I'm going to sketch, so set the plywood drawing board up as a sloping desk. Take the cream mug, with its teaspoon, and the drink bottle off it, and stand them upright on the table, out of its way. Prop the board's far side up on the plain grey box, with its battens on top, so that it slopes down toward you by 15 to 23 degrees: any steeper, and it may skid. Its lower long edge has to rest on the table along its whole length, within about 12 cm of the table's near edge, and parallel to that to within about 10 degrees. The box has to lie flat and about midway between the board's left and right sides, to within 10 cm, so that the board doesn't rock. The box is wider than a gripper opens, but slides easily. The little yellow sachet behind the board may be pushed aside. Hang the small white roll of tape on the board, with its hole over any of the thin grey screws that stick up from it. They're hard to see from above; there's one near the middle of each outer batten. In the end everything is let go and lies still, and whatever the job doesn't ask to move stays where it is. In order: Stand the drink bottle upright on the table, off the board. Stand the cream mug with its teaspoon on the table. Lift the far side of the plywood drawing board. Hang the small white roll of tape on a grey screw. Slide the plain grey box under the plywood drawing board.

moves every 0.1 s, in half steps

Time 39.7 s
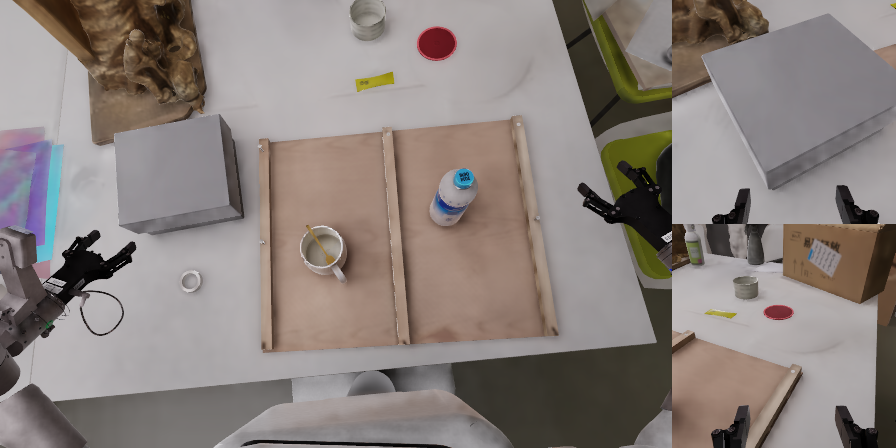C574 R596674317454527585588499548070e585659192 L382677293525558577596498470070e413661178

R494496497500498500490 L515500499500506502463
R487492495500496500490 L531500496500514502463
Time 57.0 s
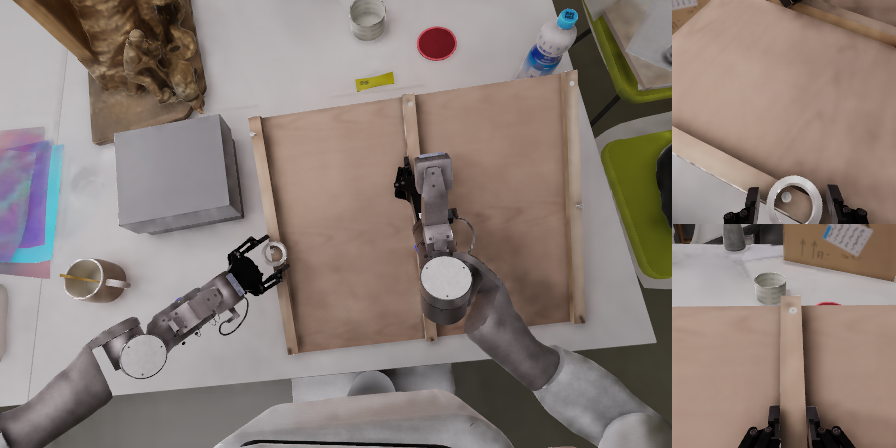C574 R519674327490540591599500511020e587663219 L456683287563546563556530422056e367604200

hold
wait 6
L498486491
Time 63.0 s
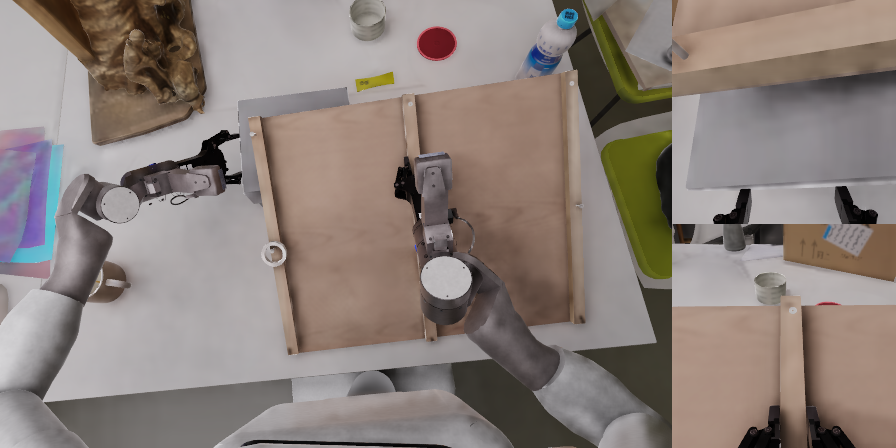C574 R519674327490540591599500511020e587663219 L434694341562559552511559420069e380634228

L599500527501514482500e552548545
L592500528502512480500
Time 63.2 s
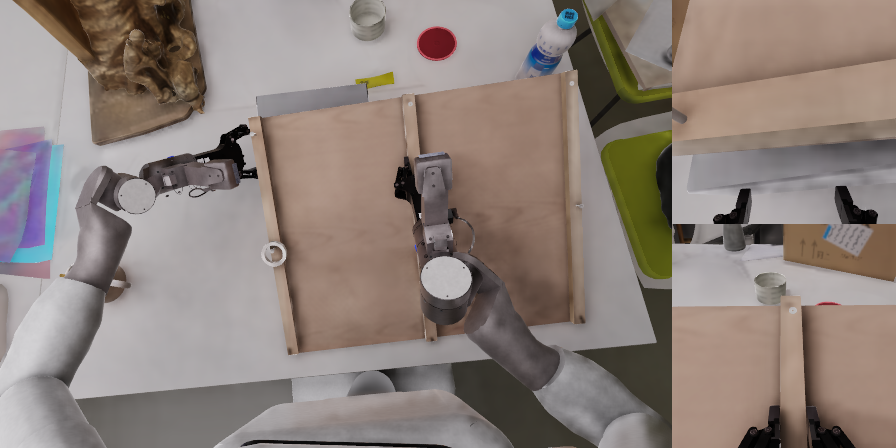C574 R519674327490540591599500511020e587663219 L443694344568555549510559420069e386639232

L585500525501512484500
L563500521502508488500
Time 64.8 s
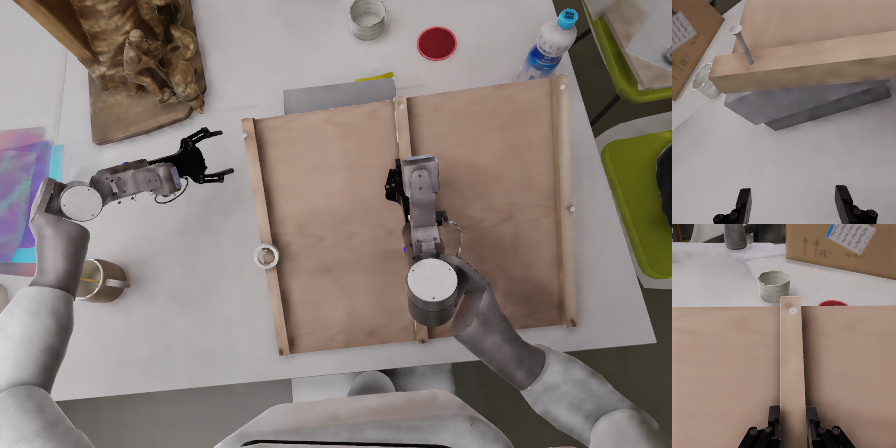C574 R514675326491540591600500509020e582665220 L425685337575546548518555419069e381635227

R440502492498502500490 L411450422491486496500e449458405
R440502492 L417450427491486494500
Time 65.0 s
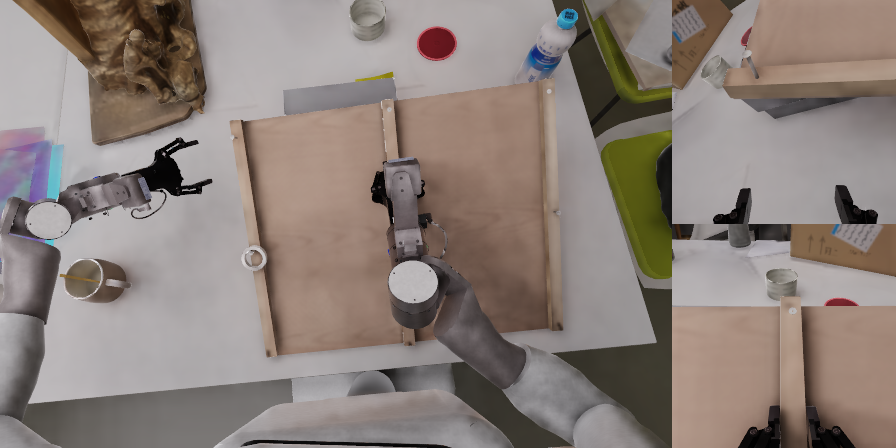C574 R510676326492541591600500509020e578667220 L419680331574545549522553418069e377632219

R440500494500502500490 L438464443493490497500
R440500494e427516496 L455480459494494501500
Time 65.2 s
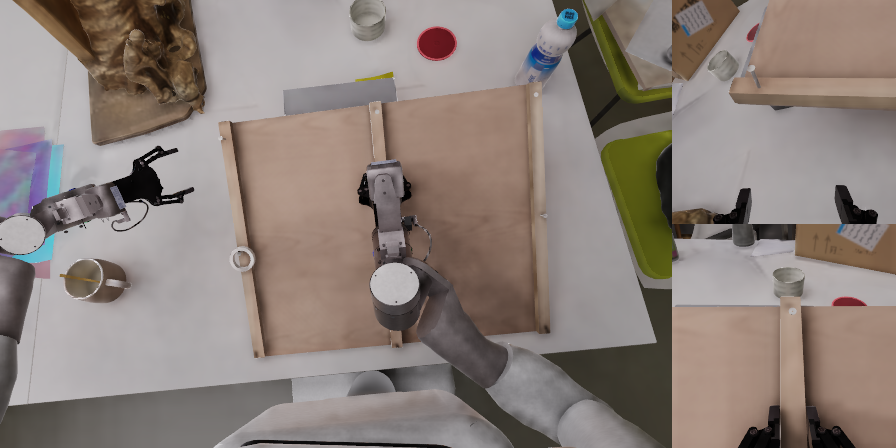C574 R503676325493541591600499508020e571669221 L411675325573545551527550418069e373626212

R442502495498502502490e431514490 L480492478
R450510494 L489500492
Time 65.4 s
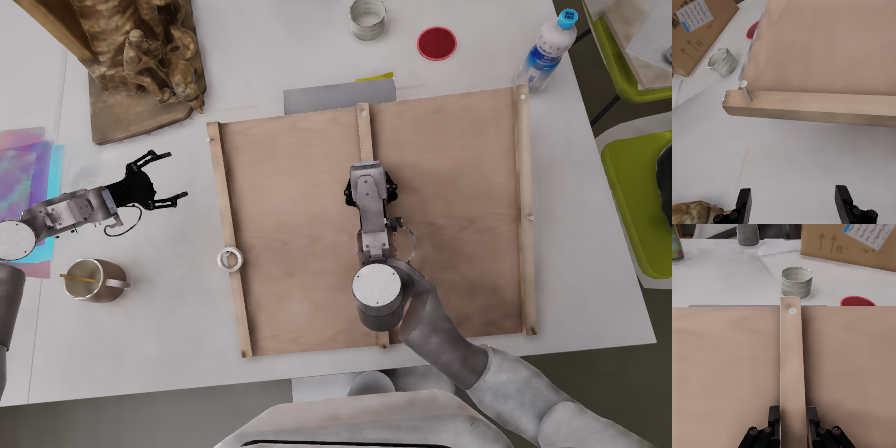C574 R497676324494542590600500507020e565670220 L410675323573546551527550417069e372624210

R464512499496502501490
R475514505496502499490
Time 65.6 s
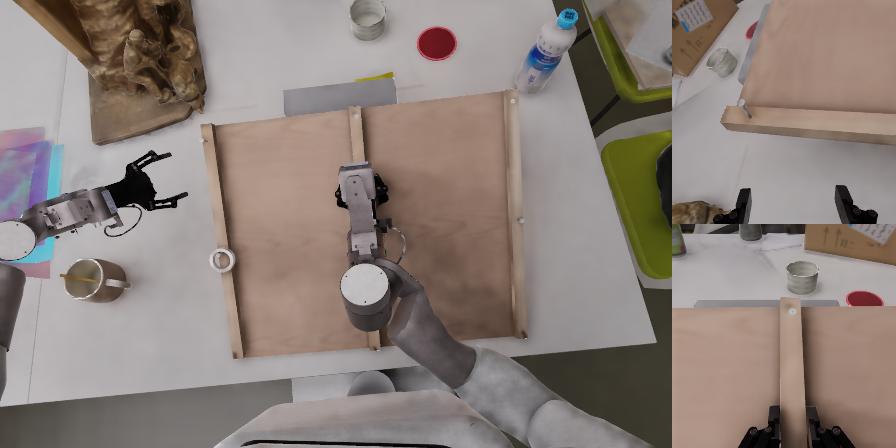C574 R494678324494544590600500506020e561670221 L410675323573546551527550417069e372624210

R487512506494502499490
R493512505
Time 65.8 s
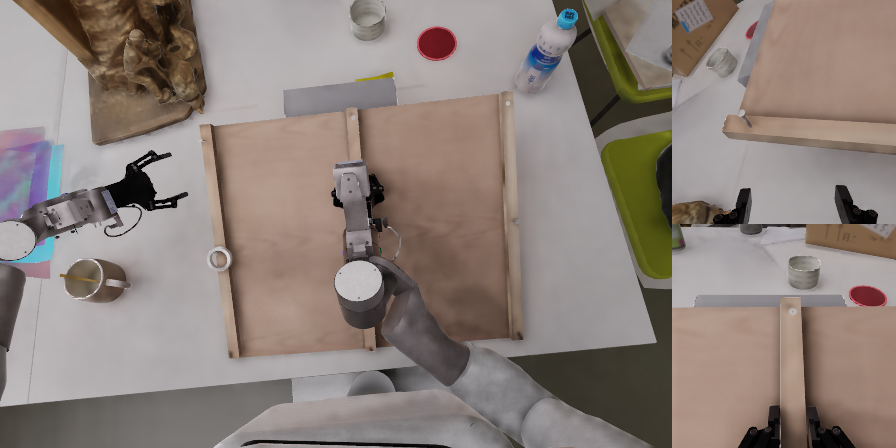C574 R493679325495545589600500506020e559670221 L410675323573546551527550417069e372624210

R499504506498500502524
R499500504500500500524
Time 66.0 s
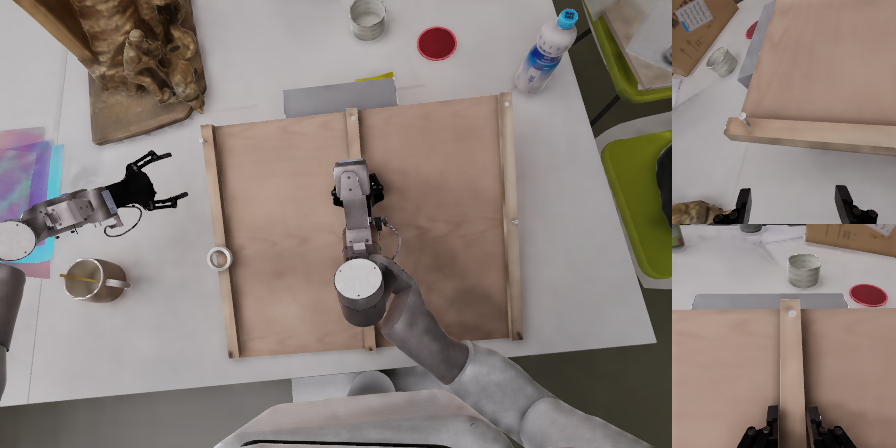C574 R493680325495546589600500506023e559670221 L410675323573546551527550417069e372624210

R500500502500500500521
R498506498498500500505
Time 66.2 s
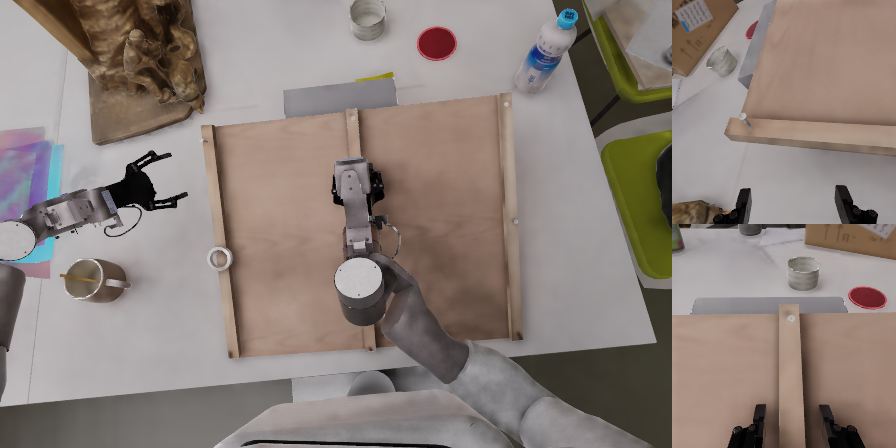C574 R493679325495545589600500506043e559670222 L409675323572546551527550417069e372624210

R498506498
R498508498
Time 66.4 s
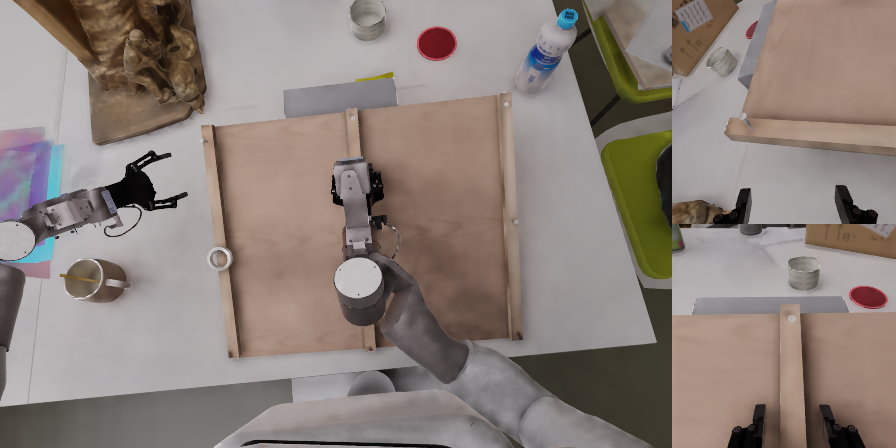C574 R493679325495545589600500506043e559670222 L409675323572546551527550417069e372624210

R500506498
R500504498
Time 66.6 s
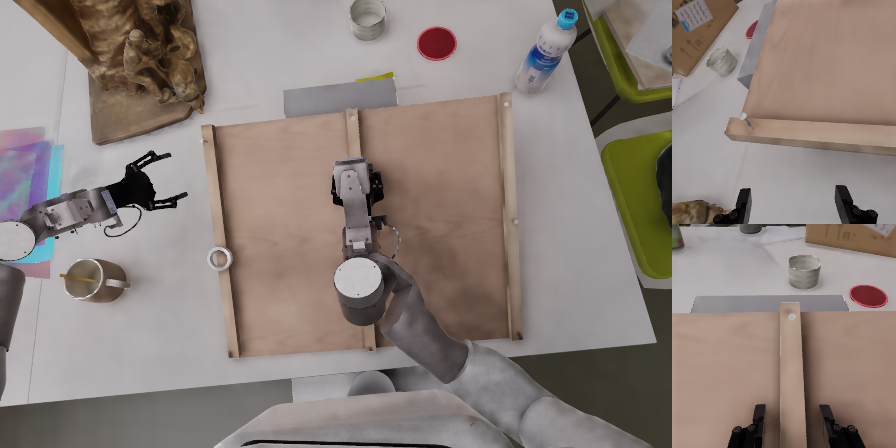C574 R493679325495546589600500506043e559670222 L409675323572546551527550417069e372624210

hold
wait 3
R500480500
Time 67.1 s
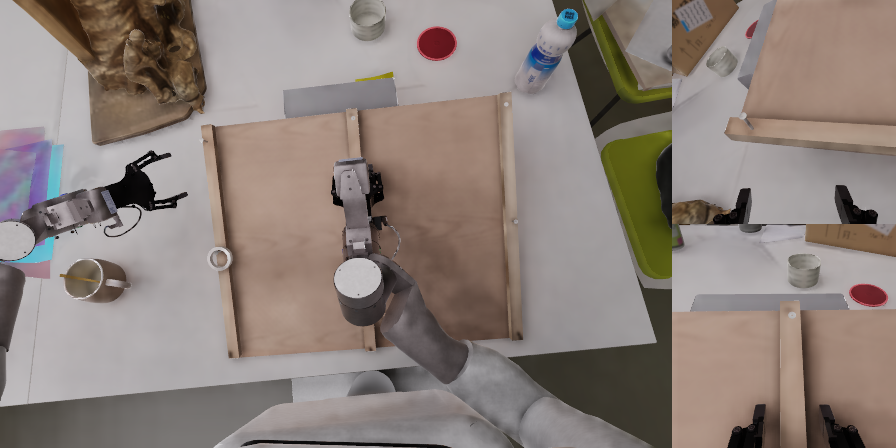C574 R493680325495546589600500506043e559670222 L409675323572546551527550417069e372624210

R500460500
R528432514502488502527
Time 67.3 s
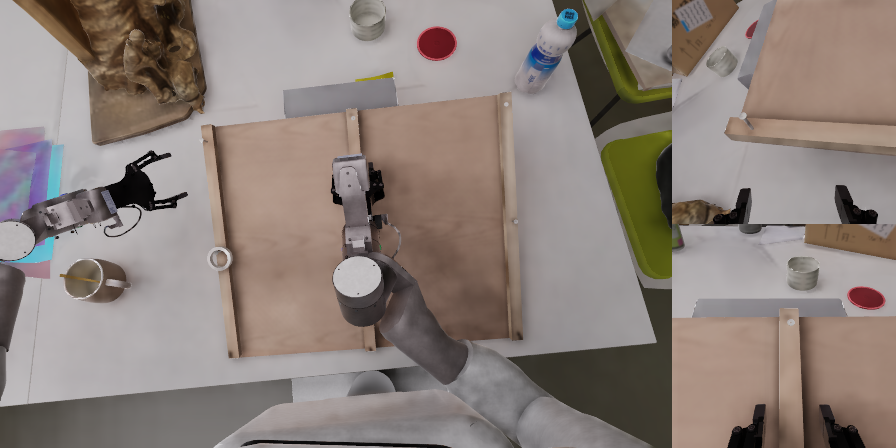C574 R493675325493547588600500508048e559670222 L409675323572546551527550417069e372624210

R558420526502478502527
R593418536504476499517
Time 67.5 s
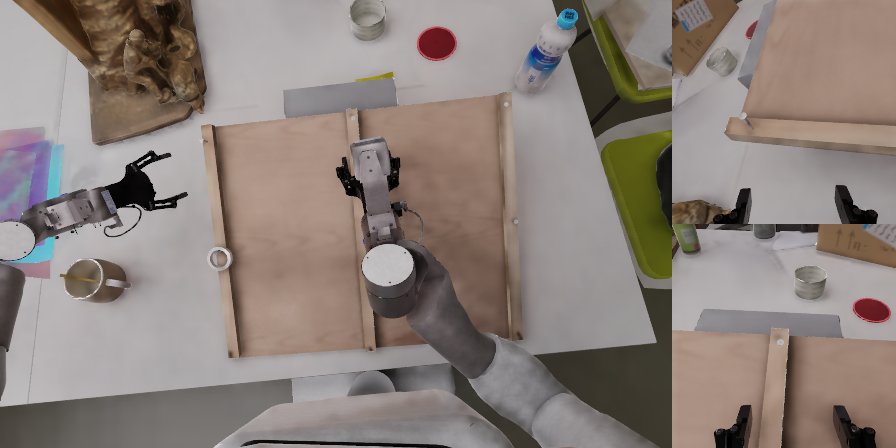C574 R500668327484548586598501518068e567669224 L409675323572546551527550417069e372624210

R601428538504472499500
R585444533504478499500
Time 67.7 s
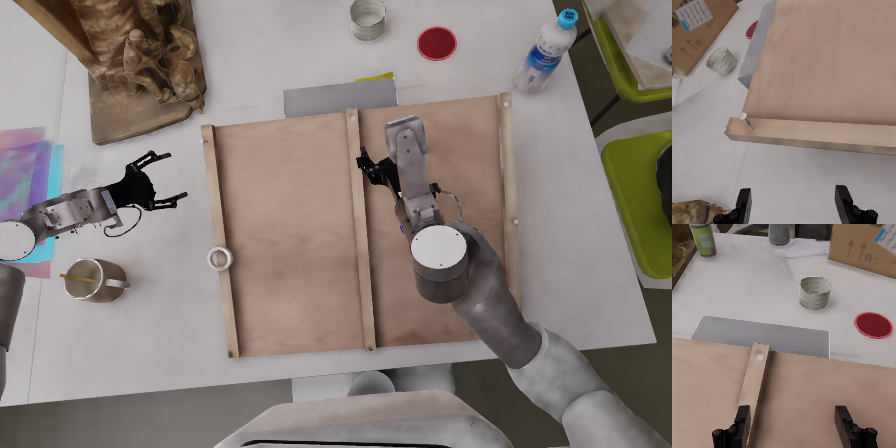C574 R508662330475547585596501528069e577666227 L409675323572546551527550417069e372624210

R568458528505486497500
R530480514502494498500
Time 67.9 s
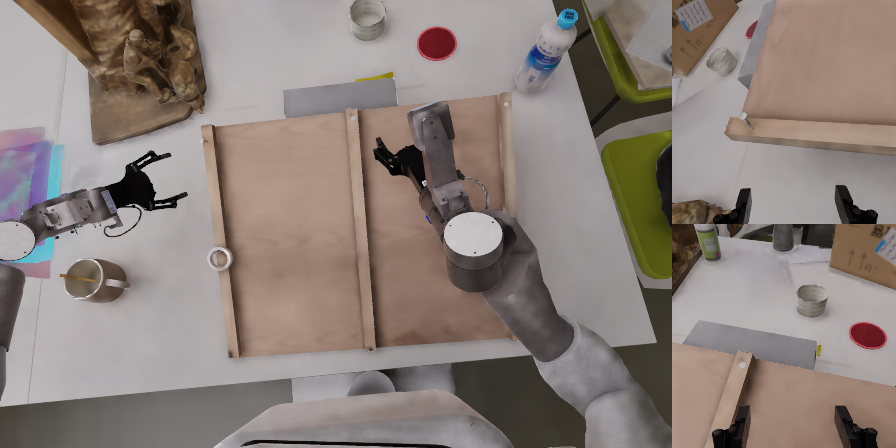C574 R513659332472547584595501532069e583664228 L409675323572546551527550417069e372624210

R515490507
hold
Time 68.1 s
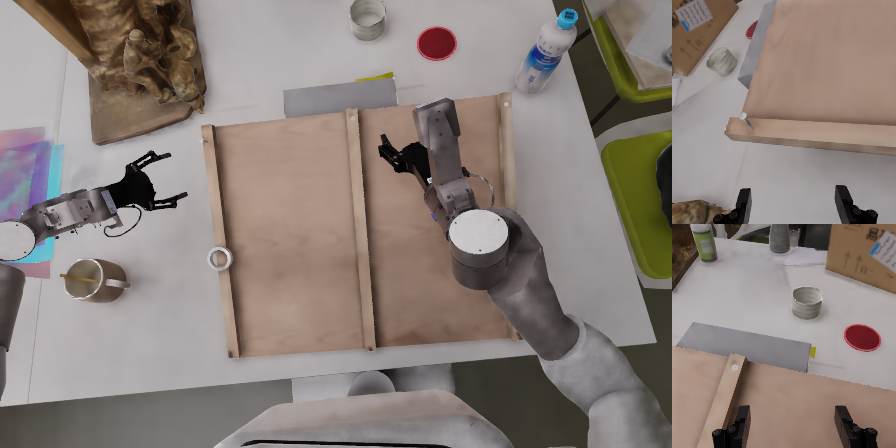C574 R514659333472546584595500531069e584664228 L409675323572546551527550417069e372624210

hold
hold
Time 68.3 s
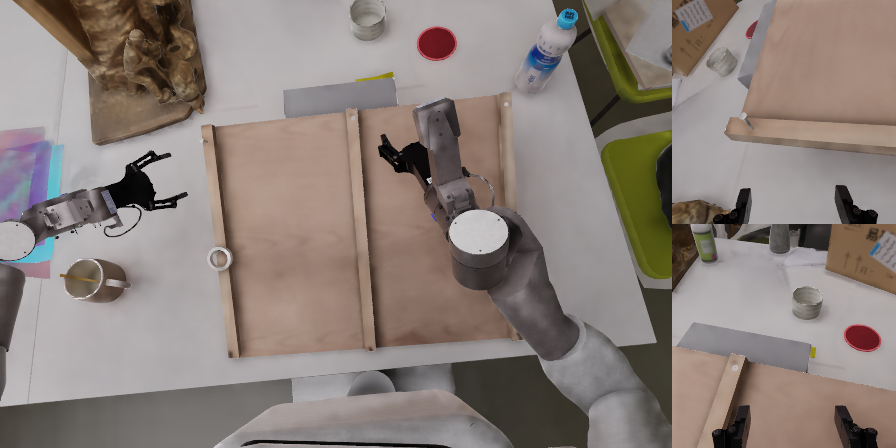C574 R514659333472546584595500531069e584664228 L409675323572546551527550417069e372624210

hold
hold
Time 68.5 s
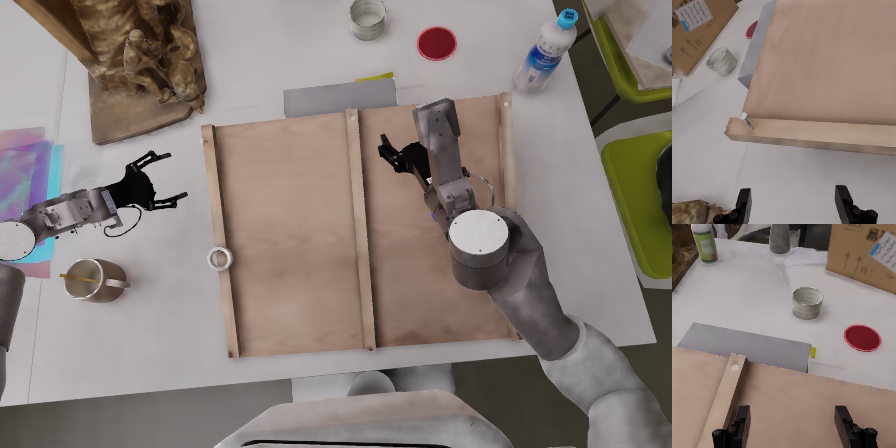C574 R514659333472546584595500531069e584664228 L409675323572546551527550417069e372624210

hold
hold
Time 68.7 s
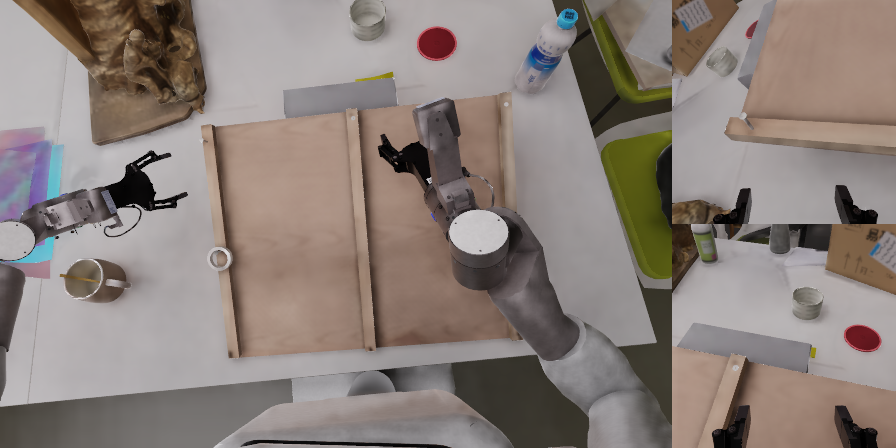C574 R514658333472546584595500531069e584664228 L409675323572546551527550417069e372624210

hold
hold
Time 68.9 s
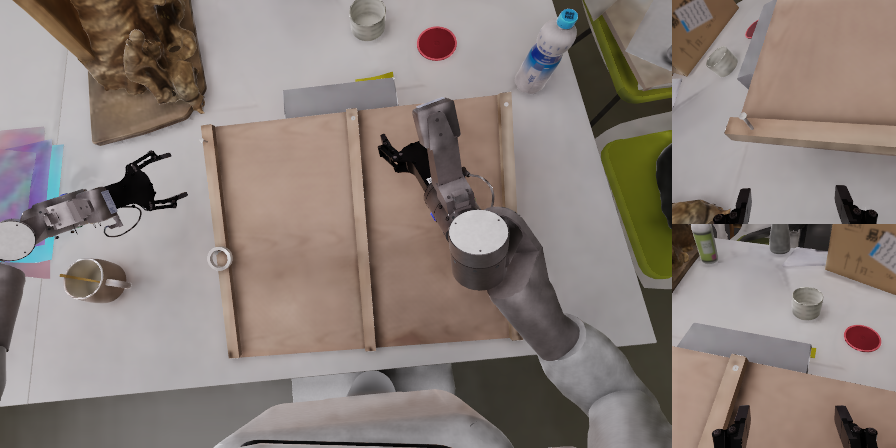C574 R514658333472546584595500531069e584664228 L409675323572546551527550417069e372624210

hold
hold
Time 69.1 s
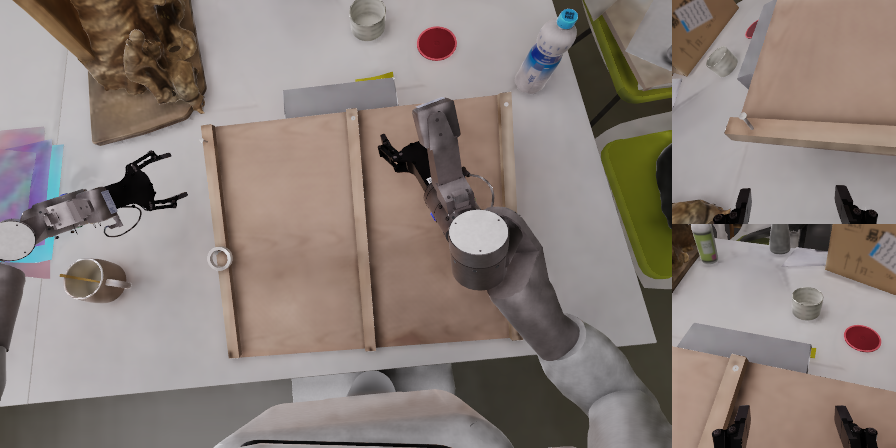C574 R514658333472546584595500531069e584664228 L409675323572546551527550417069e372624210

hold
hold
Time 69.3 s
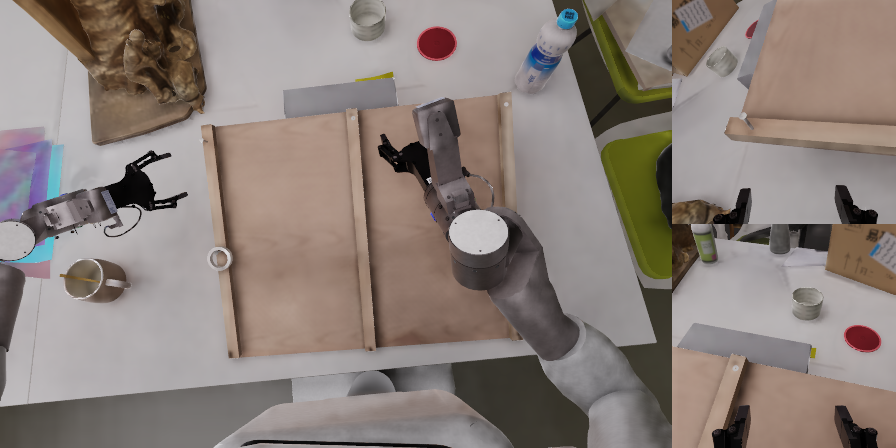C574 R514658333472546584595500531069e584664228 L409675323572546551527550417069e372624210

done
